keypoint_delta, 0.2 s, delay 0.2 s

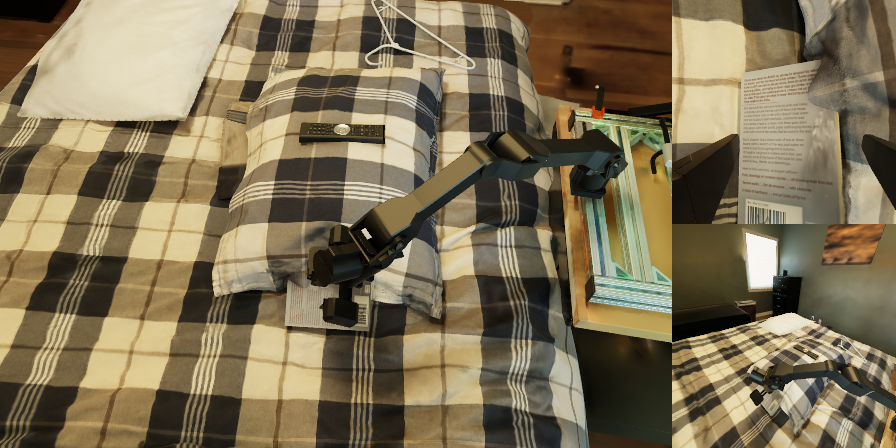R -17 948 553, -47 87 18, 8 -16 98, 82. Camera 1084, 0 80 60, 100 0 0

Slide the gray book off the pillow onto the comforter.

R500514502505504495504503504
